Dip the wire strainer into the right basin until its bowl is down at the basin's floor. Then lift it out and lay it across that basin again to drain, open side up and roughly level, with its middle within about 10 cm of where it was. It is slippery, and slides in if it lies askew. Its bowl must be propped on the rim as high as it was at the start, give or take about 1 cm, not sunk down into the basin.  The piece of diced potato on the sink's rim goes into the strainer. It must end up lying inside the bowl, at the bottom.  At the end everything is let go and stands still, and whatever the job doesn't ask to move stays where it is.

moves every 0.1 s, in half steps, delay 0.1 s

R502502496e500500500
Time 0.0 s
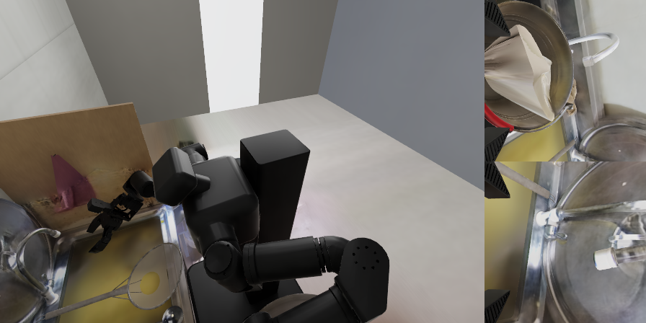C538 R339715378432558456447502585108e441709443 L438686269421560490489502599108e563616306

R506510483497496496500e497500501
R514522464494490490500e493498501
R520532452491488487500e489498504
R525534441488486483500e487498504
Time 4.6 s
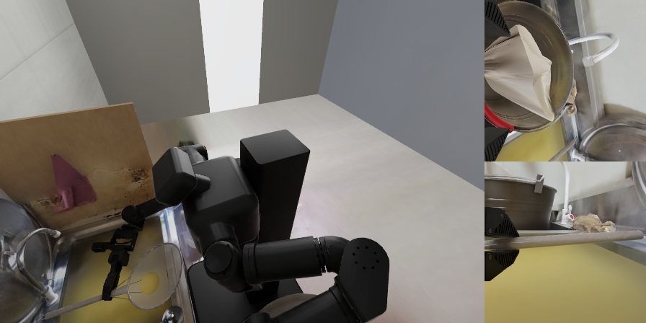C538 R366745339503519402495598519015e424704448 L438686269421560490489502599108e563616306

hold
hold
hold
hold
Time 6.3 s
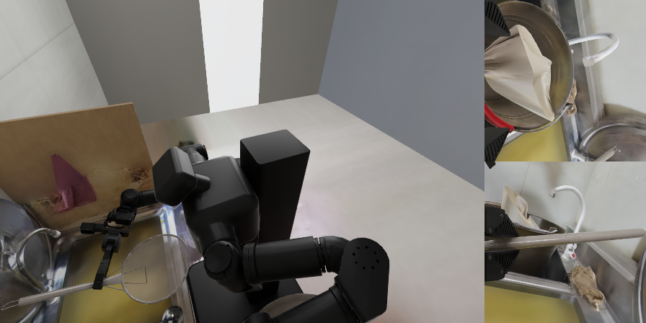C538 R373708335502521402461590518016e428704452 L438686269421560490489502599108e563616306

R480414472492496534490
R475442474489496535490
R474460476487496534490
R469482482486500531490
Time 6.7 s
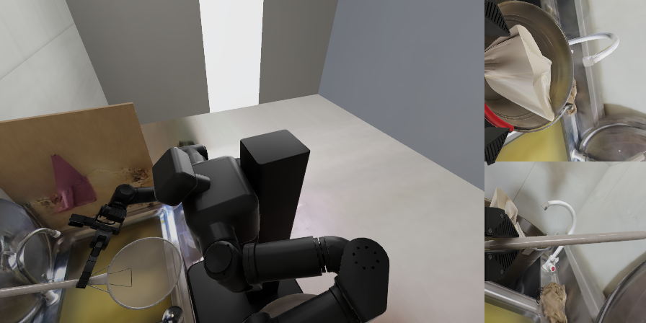C538 R367695331499517402441579515015e423703450 L438686269421560490489502599108e563616306

R465490485484500532490
R463508493486502531490
R461524498489502530490
R460536504490502529490
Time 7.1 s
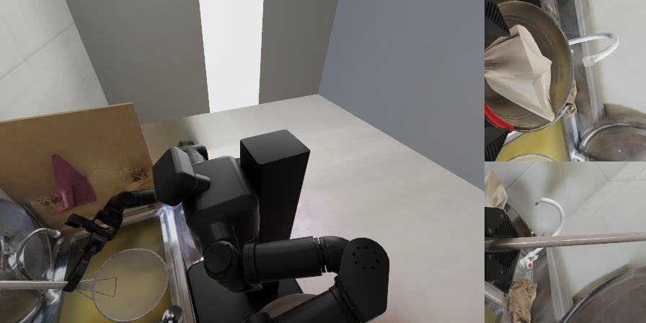C538 R356697329493507400422562510015e423703450 L438686269421560490489502599108e563616306

R459544511490502529490
R476530508494500517490
R495540513496496512490
R503546521495490515490
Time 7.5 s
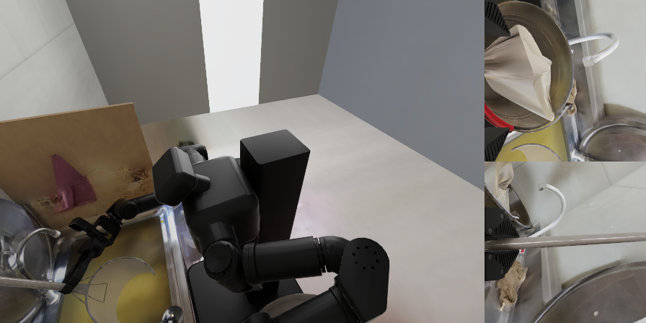C538 R351704331492501400413549507015e424703451 L438686269421560490489502599108e563616306

R503554526498492513490
R518554514500490509490
R534552504501486507490
R538554499502486505490
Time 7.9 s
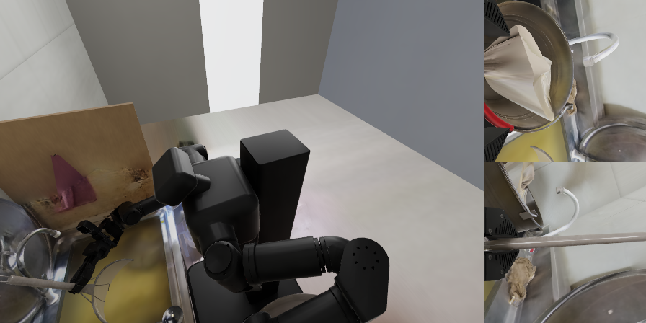C538 R354717334499501400409542501015e425703451 L438686269421560490489502599108e563616306

R529554501503488508490
R524560501502490510490
R520556497501490507490
R518554496499490506490
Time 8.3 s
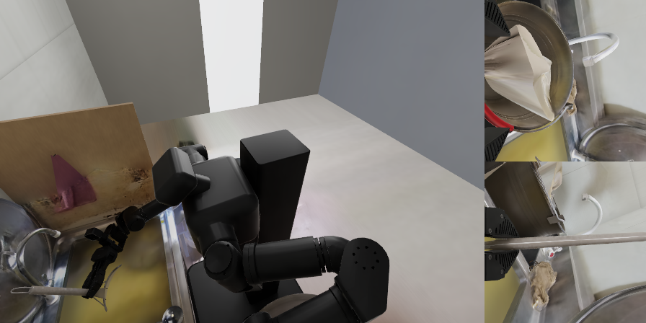C538 R358729335505504400407537496015e424703449 L438686269421560490489502599108e563616306

R513554497498492508490
R512552499498492508490
R508528497498494504490
R504518497498496504490
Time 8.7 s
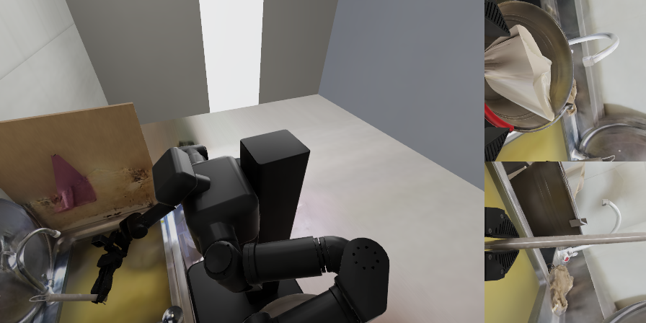C538 R361741335511505401406533492015e423704444 L438686269421560490489502599108e563616306

R504518497497496505490
R506524496496496504490
R504516496
R502510496498498504490
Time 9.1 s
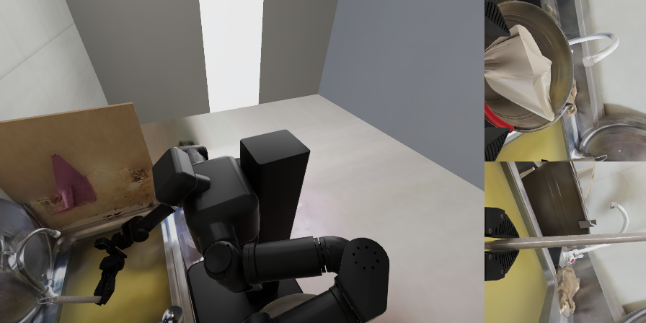C538 R362747336512504401405530489015e422705440 L438686269421560490489502599108e563616306

R502506496
R502504496
R503504495497496501490
R502504496
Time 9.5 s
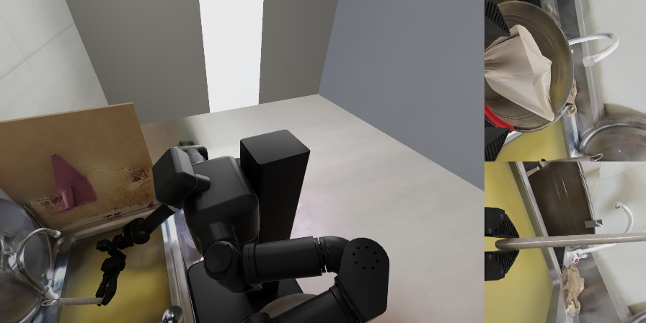C538 R362750336513505401405529489015e421705438 L438686269421560490489502599108e563616306

R500500496
R500496496
R500492496e490496502
R500490496e490496502
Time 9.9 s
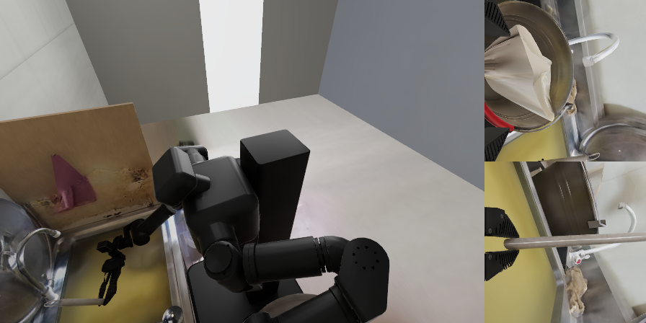C538 R363751335514504401405529488015e420704436 L438686269421560490489502599108e563616306

R501492498
R500492500
R498492499
hold
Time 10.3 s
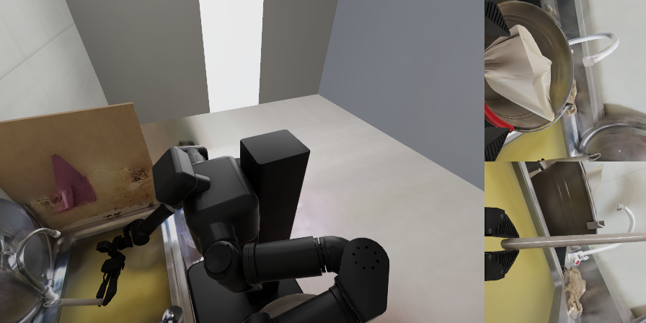C538 R363751336514504401405528488015e419704436 L438686269421560490489502599108e563616306

hold
hold
hold
hold
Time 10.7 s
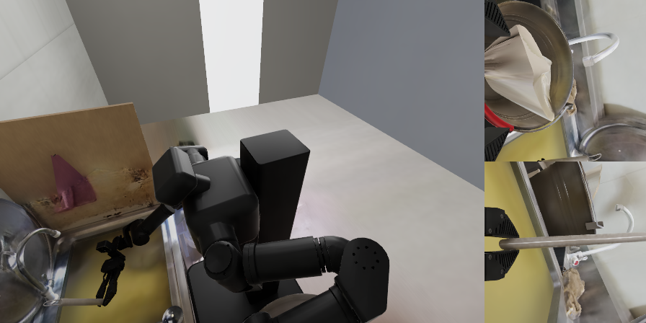C538 R363750335514504401405528487015e419704436 L438686269421560490489502599108e563616306

R500504500499500502490
R502508501
R503512499499498502490
R504510497
R502514496
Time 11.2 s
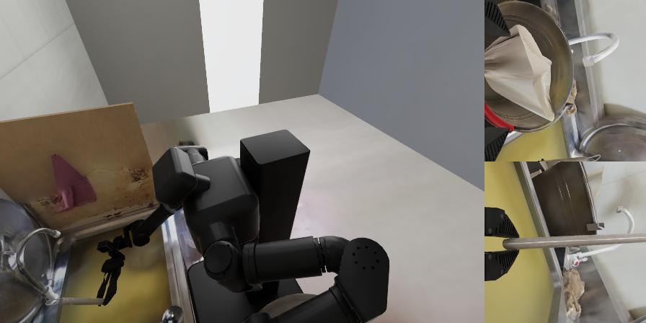C538 R362751336515503401404526487015e418704434 L438686269421560490489502599108e563616306

R505516498
R507516499502498501490
R506516501
R504514500
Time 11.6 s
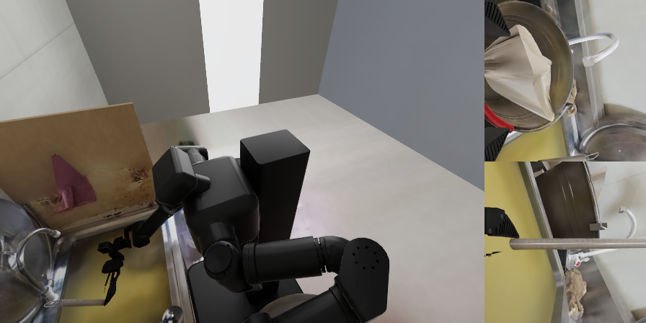C538 R363753336515503401404525486015e417704431 L438686269421560490489502599108e563616306

R505516498
R505514498e485492486
R507514499e487492487
R508516502
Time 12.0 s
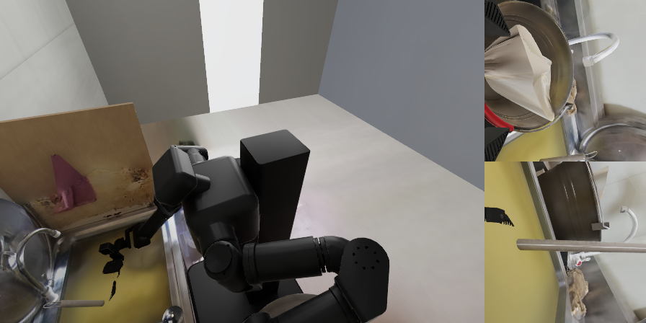C538 R363755336515503401404525486015e415703429 L438686269421560490489502599108e563616306

R510518503
R500500500500500500490
R500500500
hold
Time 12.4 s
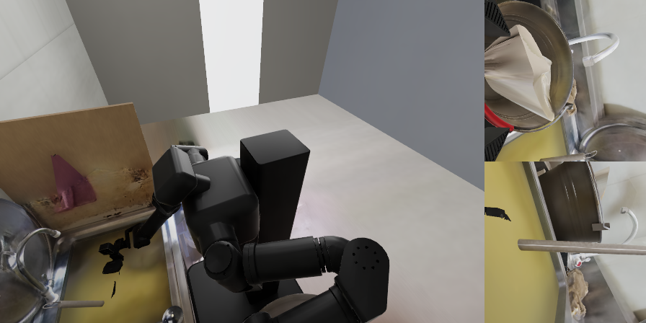C538 R363755335515502401404525486015e414702428 L438686269421560490489502599108e563616306

hold
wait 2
R498500499e503500499
R496490494497502496490e506504505
R492476485495504493490e512506513
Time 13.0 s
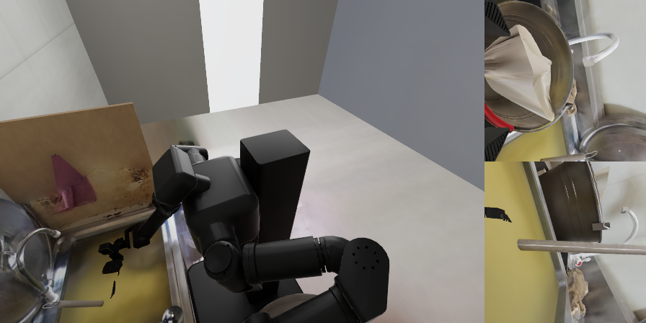C538 R362755335515502401404526486015e415703428 L438686269421560490489502599108e563616306

R490462479494504490490e519508521
R485448481494506490490e523510525
R481440484494506490490e528512530
R483432489495506488490e529510531
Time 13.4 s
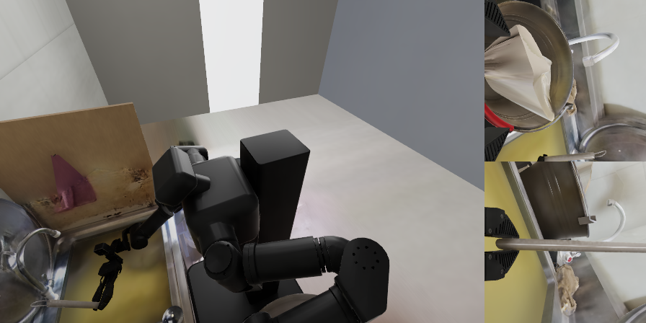C538 R360746331511498401406533489015e419704432 L438686269421560490489502599108e563616306

R485428495496506489490e532510534
R489426504499506493490e531508536
R491430509502506496490e532506534
R495434513504504497490e529506531
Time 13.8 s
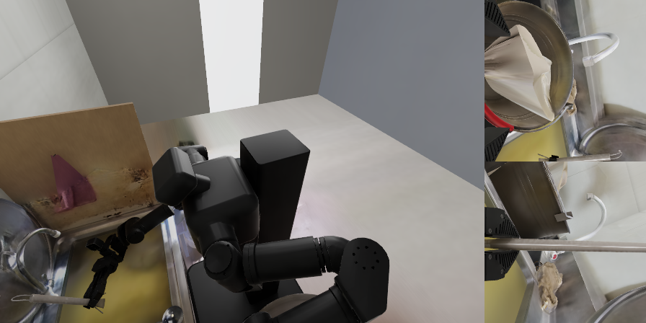C538 R357733331507498400408539493015e424706438 L438686269421560490489502599108e563616306

R499442515505504498490e527504527
R503450517e523502525
R504462515504502502490e517502520
R502478510e512500513
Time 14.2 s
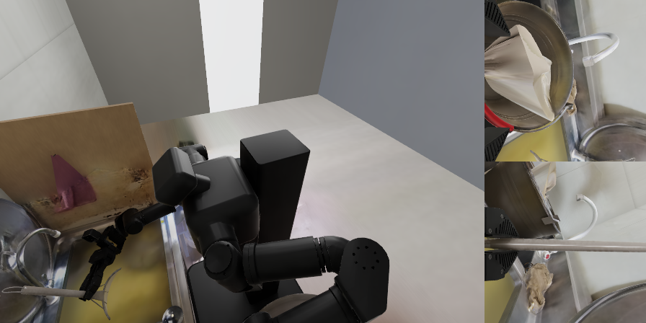C538 R357725333505501400408540496015e428706443 L438686269421560490489502599108e563616306

R503488504e506500505
R502496501
hold
hold
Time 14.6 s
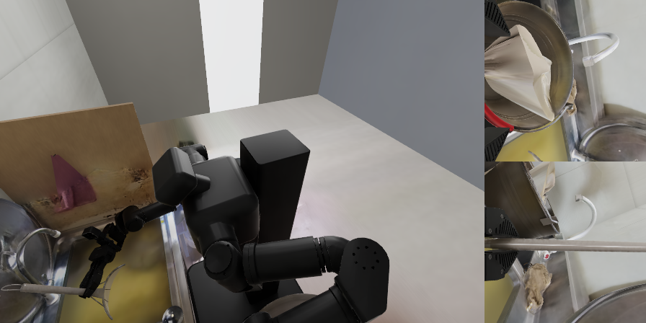C538 R357723334504502400408540497015e429707444 L438686269421560490489502599108e563616306

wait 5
R482462500498508495490
R463424502496516489490
R463400488495518488490
R472404475496516485490
R512412468500506478490e487498495
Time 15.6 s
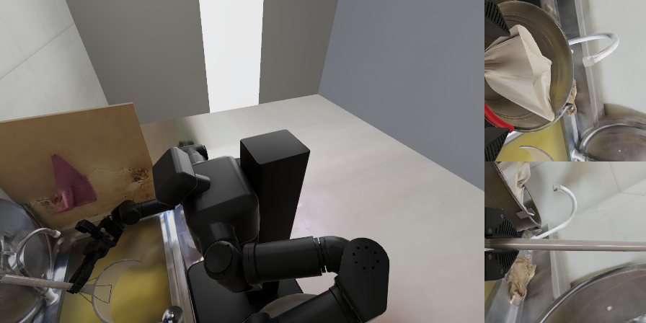C538 R351710333493502400412548506015e429707444 L438686269421560490489502599108e563616306

R537418472505500473490e482494500
R556440483510494471490
R554450491509494473490
R547460501507496472490
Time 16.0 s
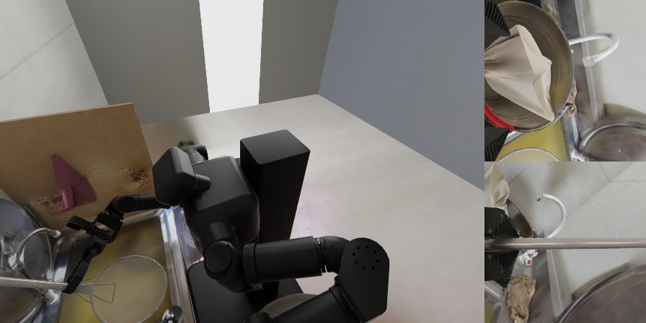C538 R358698328494508401424565510015e427706442 L438686269421560490489502599108e563616306

R545468505508496471490e488498485
R537484512509498469490e487496498
R532500516511498470490
R525528522507502468490
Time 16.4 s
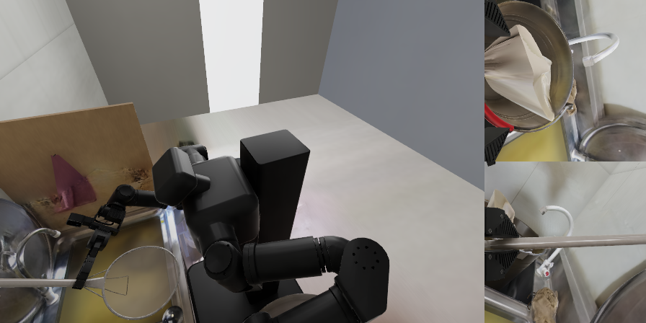C538 R369694331500518402442580515015e426706440 L438686269421560490489502599108e563616306

R525538522504502466490e515498537
R520564523505502469490e518494558
R517580520503500477490
R517576515499498479490
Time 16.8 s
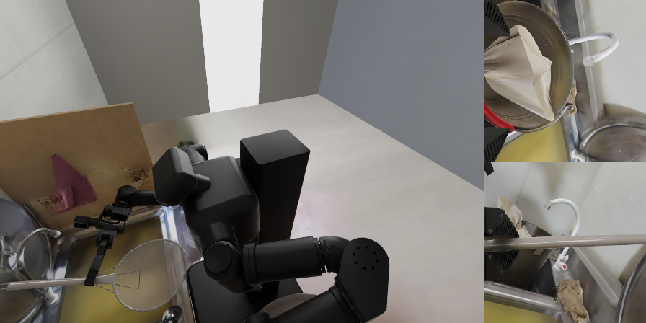C538 R372703335502519402459590516015e429706445 L438686269421560490489502599108e563616306

R512572513497498479490e514496530
R508574511498500481490e508494529
R509578509500500482490
R512574506501498480490
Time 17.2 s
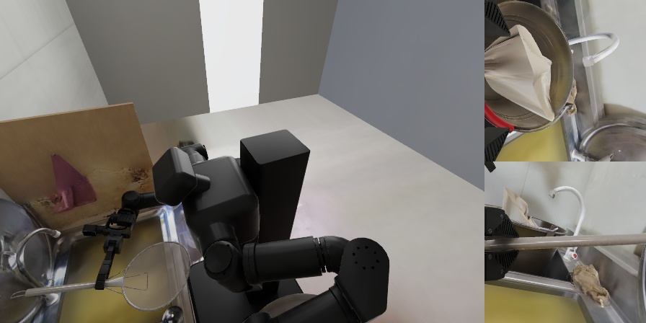C538 R373715337505517402469594515015e431706449 L438686269421560490489502599108e563616306

R507574508502500479490
R507572508502500479490
R507572508505498476490
R508568506508498475490
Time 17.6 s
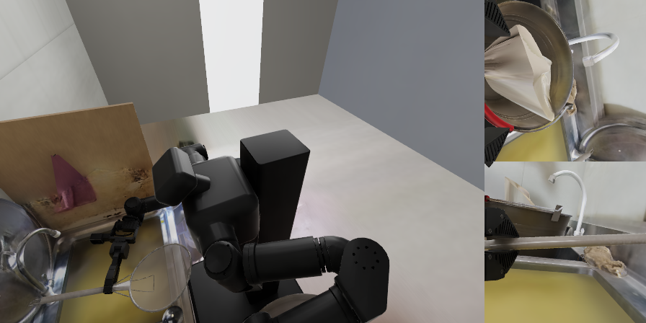C538 R375729339507517402483597516015e431706449 L438686269421560490489502599108e563616306

R504556506506500479490
R492540498503500486490e471492499
R485528490502498492490e464490495
R480520490502498496490
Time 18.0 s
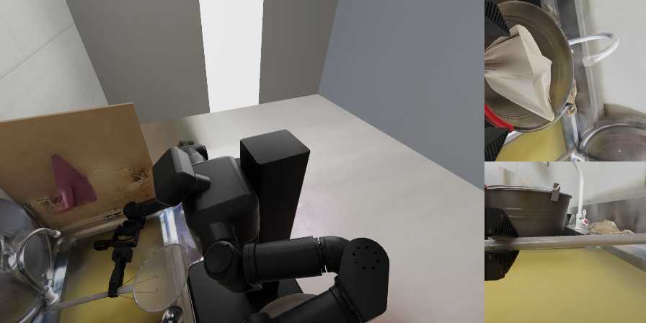C538 R374740340510520403495598520015e428705448 L438686269421560490489502599108e563616306

R485516490
R490512493500500496490
R492510494
R493510492499498502490
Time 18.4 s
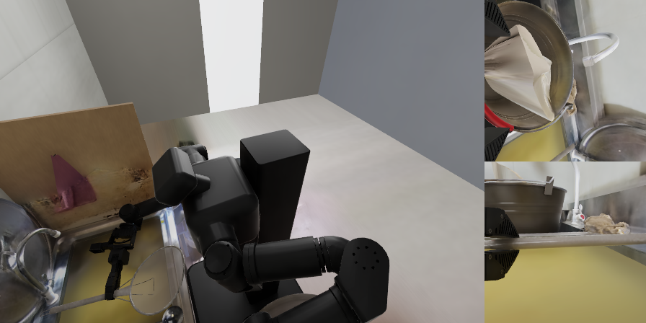C538 R370743339510521403497598521015e423704446 L438686269421560490489502599108e563616306

R494510490
R493510492499500502490
R494508495
R499506497
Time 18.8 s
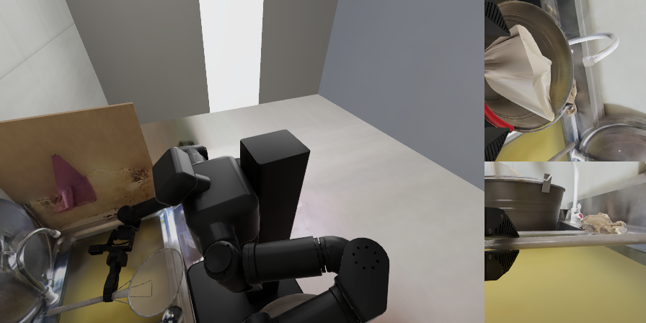C538 R369744337510520403495598520015e421703445 L438686269421560490489502599108e563616306

R503504499
R503502499
R504502497
R504502497
R503502499
R503502499
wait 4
R501502498499496502490e492498494
R501502498497488505490e477494479
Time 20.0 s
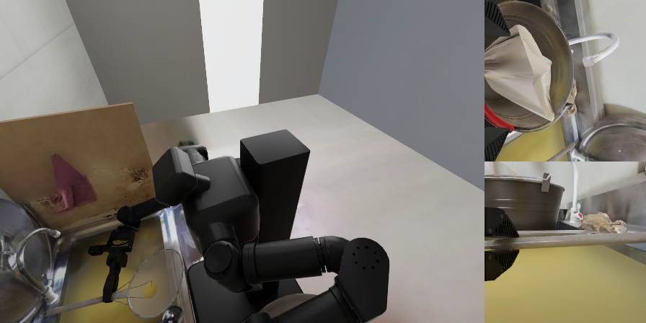C538 R369745337510520403495598520015e420703444 L438686269421560490489502599108e563616306

R500502500498482504490e465490467
R496500503499486502490e470492471
R495500502e485496486
R495500502
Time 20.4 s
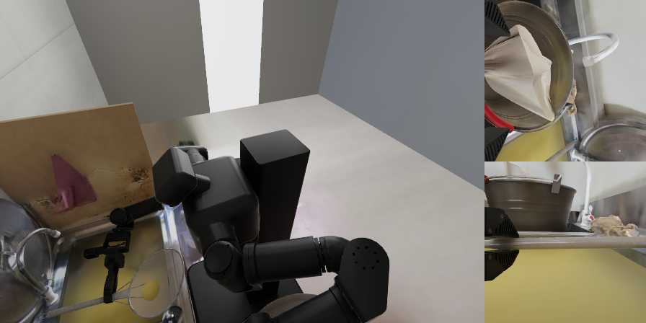C538 R369745337519519404491598518015e415702440 L438686269421560490489502599108e563616306

hold
hold
hold
hold
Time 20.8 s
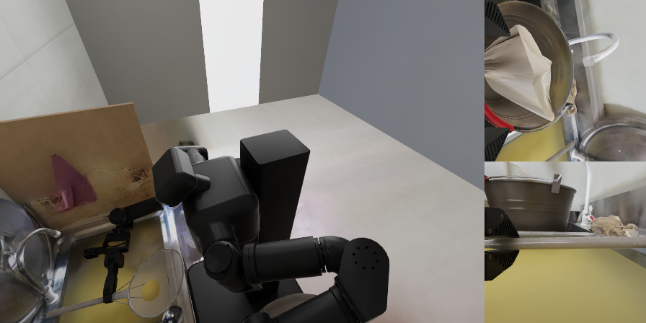C538 R369745337519519404491598517015e415702439 L438686269421560490489502599108e563616306

hold
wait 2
R500500500500500500540
R500500500500500500540
R500500500502500501540
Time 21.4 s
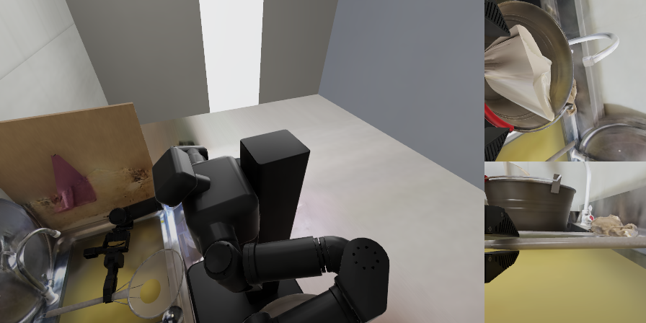C538 R369745337519519404491598517037e415702439 L438686269421560490489502599108e563616306

R500500500502500501523
R501498498500500500510
hold
hold
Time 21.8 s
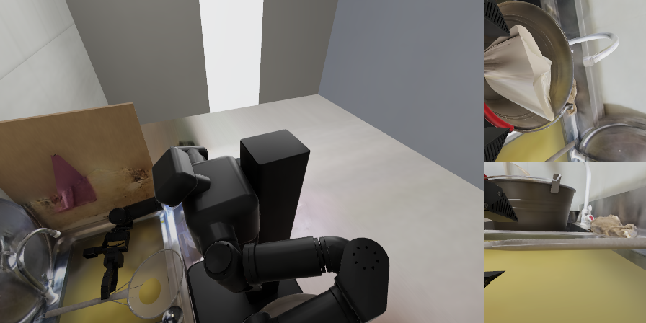C538 R369745337519519404491598518059e415702439 L438686269421560490489502599108e563616306

hold
hold
hold
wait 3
R500492500513502502523
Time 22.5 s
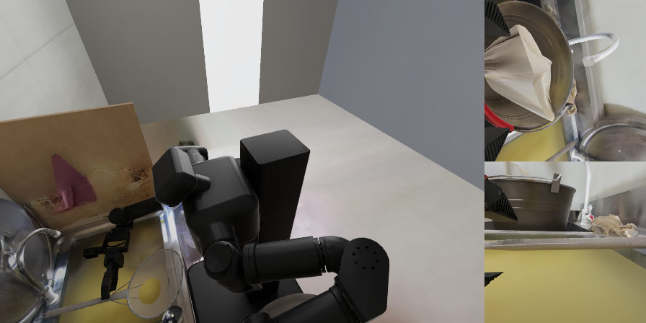C538 R369745337519520404491598518060e416702438 L438686269421560490489502599108e563616306

R499484502525506504523
R496452500535512506521
R496438500544516506510e538516499
R507418535537526516500e573518550
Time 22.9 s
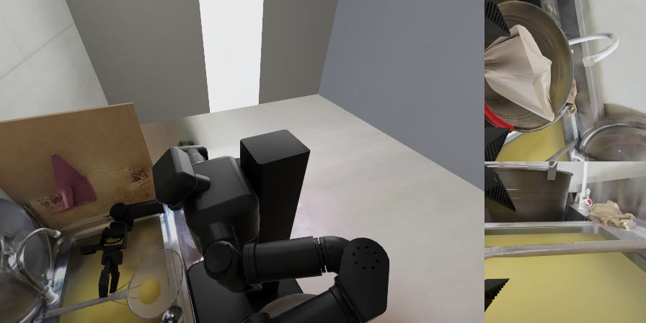C538 R368740337513539409490592538084e424705439 L438686269421560490489502599108e563616306

R526412576534532526500e611518586
R551422616527532531500e647510604
R554434633519532537500e660494601
R540468642521528538500
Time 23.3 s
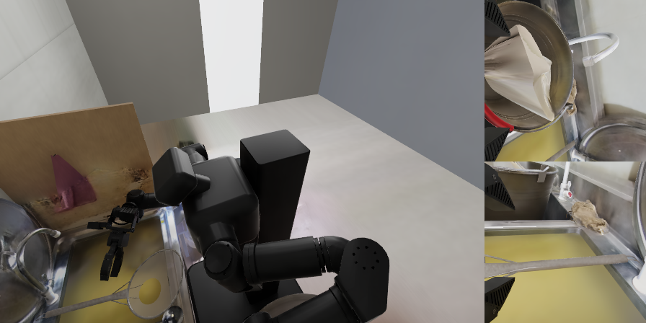C538 R372724355482554418483580557085e444706450 L438686269421560490489502599108e563616306

R533492642527524536500
R523516646533520532500
R517530643535516529500e619432567
R510540644537512525500e603418575
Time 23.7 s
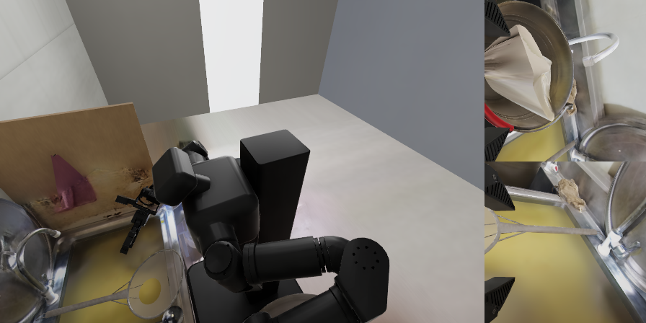C538 R376725380460561432475564572085e468700461 L438686269421560490489502599108e563616306

R515542642539506524500
R515538642539504524500
R518534641537502523500e592382549
R539530636539506524500e604354534
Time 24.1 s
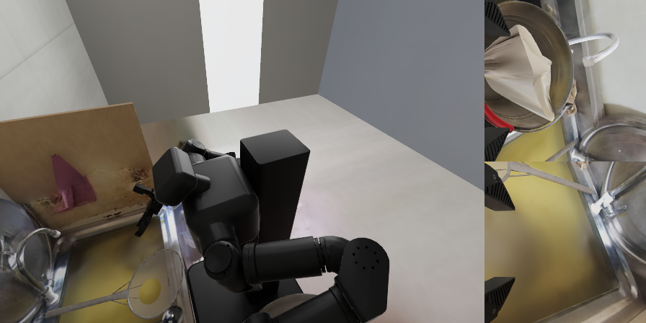C538 R376732412441566454468534589085e491679471 L438686269421560490489502599108e563616306

R564532626542508523500
R599526579531516518500
R612520543522522518500e587368452
R601518513512520511500e547400474
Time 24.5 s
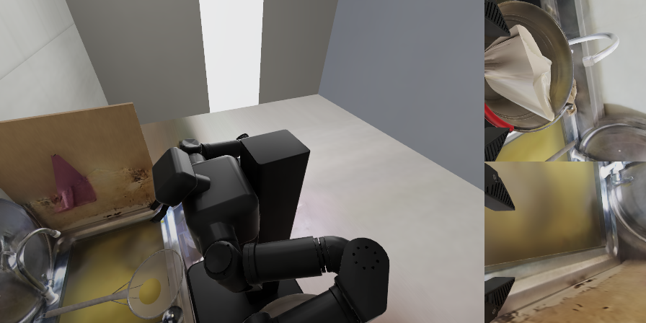C538 R386734431426562475473505596085e508657470 L438686269421560490489502599108e563616306

R583520500507512504500
R543510495502506501500
R518508496e498490504
Re494498512
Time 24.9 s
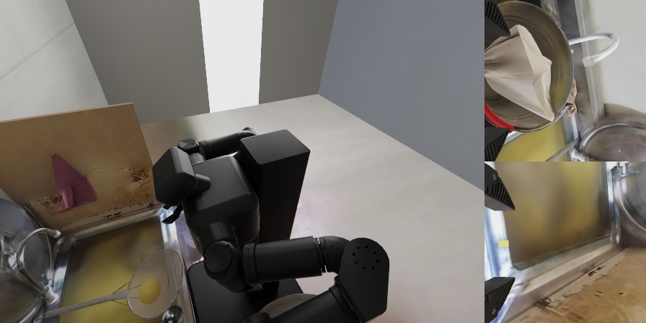C538 R399736432422560485481499598085e514645466 L438686269421560490489502599108e563616306

R500502496
R502502496
hold
hold
hold
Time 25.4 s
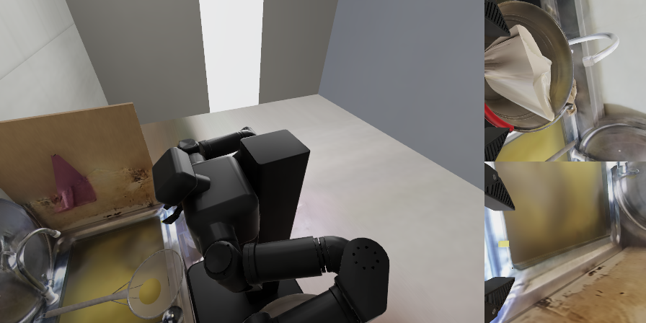C538 R399736432422561485481500598085e514645467 L438686269421560490489502599108e563616306

hold
R496504500500500500487
R489506499500500500487
R491504500500500500489e470506541
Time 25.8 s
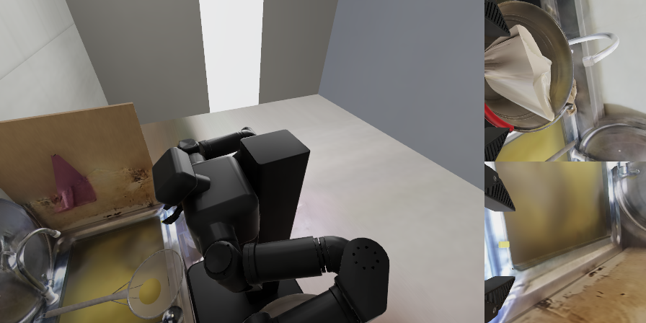C538 R398737432422561485481500598080e513645468 L438686269421560490489502599108e563616306

R490504502502500501483e461504554
R491510495500498500487
R493508496500500500490
R492508498500500500484e468506537
